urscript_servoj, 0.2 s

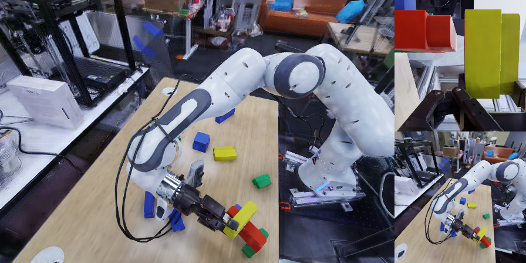R joints -6 56 32 -85 34 69 -45, 377 337 174, -92 38 -1, 0 2 100, 55. Camera 467 513 693, 7 -69 -72, -98 -16 5
servoj([-0.1076, 0.9732, 0.5524, -1.4777, 0.5882, 1.2002, -0.7849])
rq_move(94)

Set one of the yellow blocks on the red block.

servoj([-0.1288, 0.9520, 0.5500, -1.5260, 0.5891, 1.2083, -0.8085])
rq_move(211)
